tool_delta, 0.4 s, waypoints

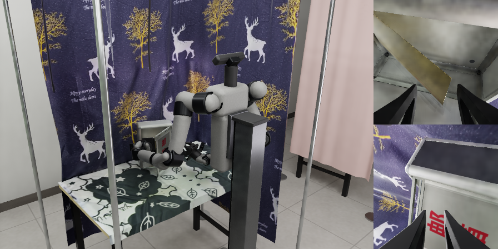R -28 779 1801, -74 -42 52, -30 90 31, 20. L -199 773 1787, 23 19 95, -8 -97 21, 46. Camera 959, 0 34 94, 100 0 0

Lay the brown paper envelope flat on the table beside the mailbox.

R500500500500500500499 L506497516500501501501
